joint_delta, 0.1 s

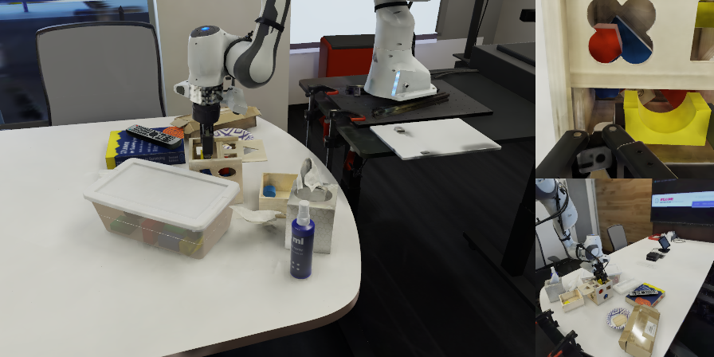R joints 16 46 -2 -110 -1 158 20, 596 150 119, 3 -1 -100, 11 99 -1, 60. Camera 746 1370 786, -22 -83 -52, -97 25 1

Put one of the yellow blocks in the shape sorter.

R503507498507500513504460
